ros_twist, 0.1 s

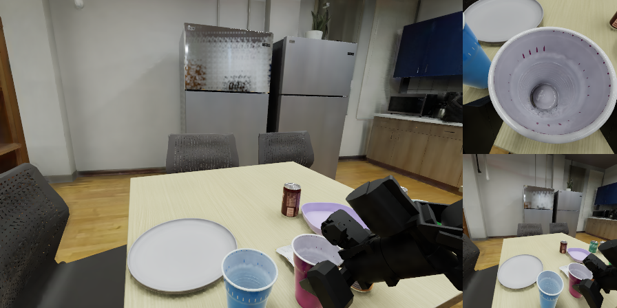R 268 125 73, 68 20 -71, 27 -96 -1, 86. Camera 19 425 393, 88 -39 -26, -40 -92 3

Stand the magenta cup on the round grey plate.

twist: {linear: {x: 0.000, y: 0.000, z: 0.000}, angular: {x: 0.00, y: 0.00, z: 0.00}}
gripper: {position: 0.073}
